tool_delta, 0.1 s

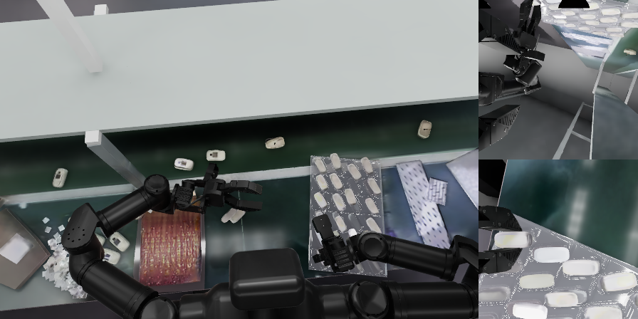R 294 1218 77, 0 100 1, 95 0 32, 28. L 65 965 229, 98 -9 -16, -5 -96 29, 88. Camera 1265, -1 94 35, 100 1 0

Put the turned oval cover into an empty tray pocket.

R498499513500499500489 L500500500500500500501
